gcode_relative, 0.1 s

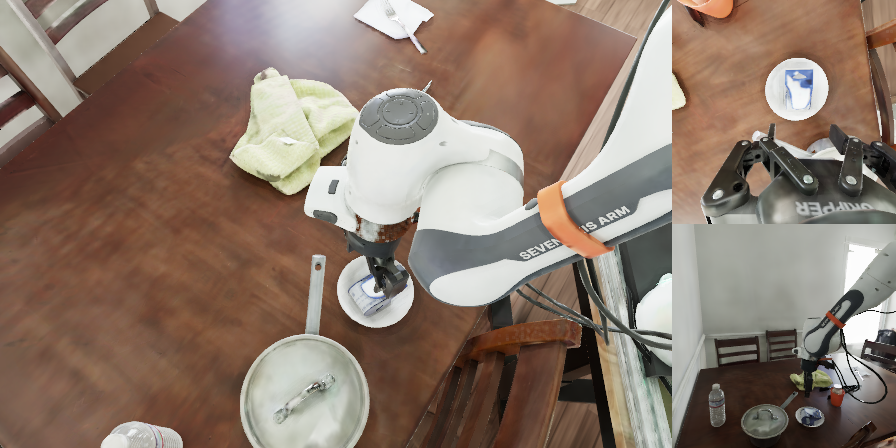R 514 -39 157, 2 2 -100, -57 82 1, 76. Camera 539 233 825, 4 -46 -89, -100 -8 0

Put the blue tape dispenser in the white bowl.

G91 G1 X0.1 Y0.1 Z-0.7 A0.0 B0.0 C0.0 S76.2
